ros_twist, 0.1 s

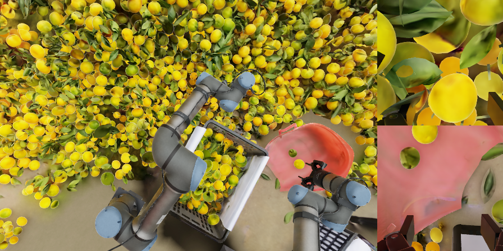R 621 -371 263, 9 17 -98, -100 -1 -10, 69. L 810 148 103, -7 15 -99, -49 -87 -10, 71. Camera 443 172 1344, 9 6 -99, 49 -87 -1

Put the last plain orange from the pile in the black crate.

right_twist: {linear: {x: 0.000, y: 0.000, z: 0.000}, angular: {x: 0.00, y: 0.00, z: 0.00}}
right_gripper: {position: 0.069}
left_twist: {linear: {x: 0.005, y: 0.005, z: -0.036}, angular: {x: 0.00, y: 0.00, z: 0.00}}
left_gripper: {position: 0.071}
